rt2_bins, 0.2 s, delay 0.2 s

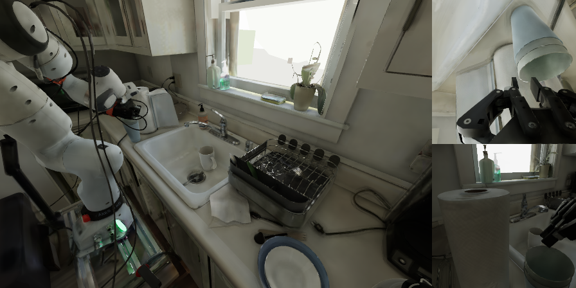R 311 410 185, 38 49 -78, -66 74 14, 23. Camera 6 -600 576, 58 61 -54, 72 -69 -1

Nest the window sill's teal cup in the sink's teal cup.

0 129 125 145 128 128 128 184
